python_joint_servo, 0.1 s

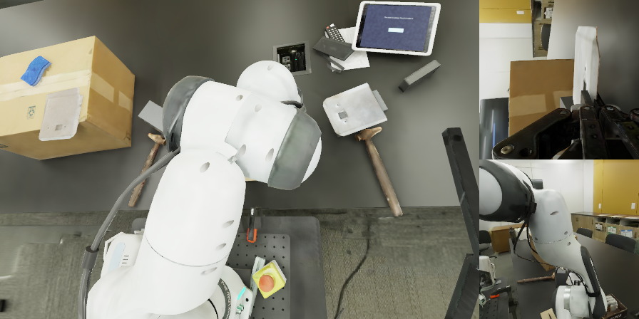R joints -28 58 8 -114 102 108 95, 576 52 124, 59 79 -18, -11 -14 -98, 6. Camera 147 -203 954, 28 20 -94, 3 -98 -20
arm.servo_j([-0.480, 1.015, 0.146, -1.994, 1.781, 1.883, 1.667])
arm.gripper.move(0.006)

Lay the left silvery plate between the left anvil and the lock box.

arm.servo_j([-0.425, 1.011, 0.151, -1.972, 1.816, 2.013, 1.685])
arm.gripper.move(0.000)
